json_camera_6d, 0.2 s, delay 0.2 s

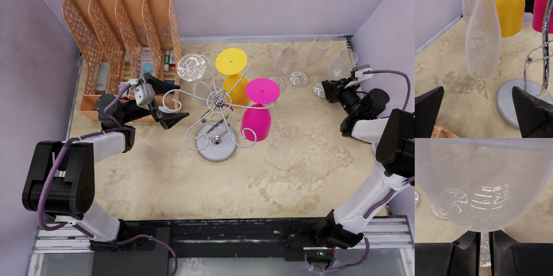R 446 -208 853, -28 -85 44, 96 -25 13, 9. L -83 -116 696, 94 -33 4, 33 91 -26, 89. Camera 801, -1 -31 -95
{"right": {"position": [0.446, -0.208, 0.853], "rotation": [0.004, -0.461, -0.887, 0.959, -0.250, 0.134], "gripper": 0.009}, "left": {"position": [-0.083, -0.116, 0.696], "rotation": [-0.052, -0.254, -0.966, 0.326, 0.910, -0.257], "gripper": 0.089}}

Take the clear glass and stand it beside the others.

{"right": {"position": [0.453, -0.224, 0.844], "rotation": [-0.023, -0.393, -0.919, 0.964, -0.251, 0.083], "gripper": 0.000}, "left": {"position": [-0.078, -0.111, 0.712], "rotation": [-0.045, -0.265, -0.963, 0.330, 0.906, -0.264], "gripper": 0.089}}
